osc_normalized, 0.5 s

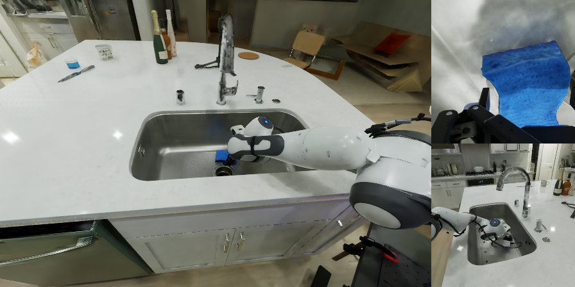R 832 -104 -232, 44 6 -90, -45 88 -15, 88. Camera 452 422 474, 48 -55 -68, -72 -69 4

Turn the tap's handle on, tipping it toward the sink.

[-0.133, -0.024, 0.284, 0.010, -0.007, -0.017, -0.10]
